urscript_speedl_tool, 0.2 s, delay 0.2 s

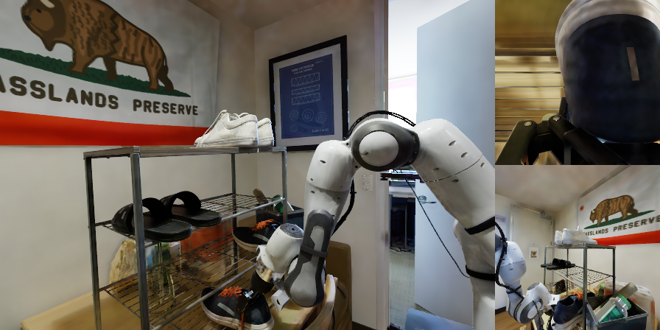R -15 516 787, -40 86 32, -62 0 -78, 80. Camera 608, 0 5 100, 100 3 0

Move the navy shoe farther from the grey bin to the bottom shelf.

speedl(in_tool([-0.002, -0.001, -0.001, 0.00, 0.00, 0.00]), a=5)
rq_move(125)
